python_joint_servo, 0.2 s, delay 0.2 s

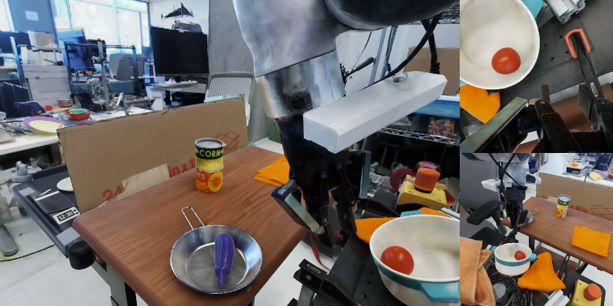R joints 7 10 12 -146 -7 133 49, 328 116 95, -34 -16 -92, 33 90 -28, 36. Camera 261 417 303, 60 -71 -36, -75 -66 5
arm.servo_j([0.128, 0.177, 0.215, -2.544, -0.123, 2.328, 0.848])
arm.gripper.move(0.036)

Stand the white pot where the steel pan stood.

arm.servo_j([0.127, 0.093, 0.238, -2.611, -0.053, 2.266, 0.830])
